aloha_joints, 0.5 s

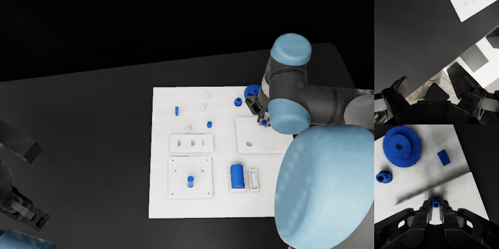R joints -198 -68 114 -136 -90 18, 545 -283 44, 0 0 -100, -58 -81 0, 11. L joints -204 -117 116 -90 -91 18, 330 249 317, 0 -2 -100, -66 -75 1, 85. Camera 116 16 900, 47 -9 -88, -20 -98 0
[-3.555, -2.036, 2.022, -1.567, -1.586, 0.316, 1.00, -3.449, -1.192, 1.991, -2.367, -1.572, 0.313, 0.13]

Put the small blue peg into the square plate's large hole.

[-3.555, -2.036, 2.022, -1.567, -1.586, 0.316, 1.00, -3.449, -1.204, 1.986, -2.354, -1.570, 0.312, 0.01]
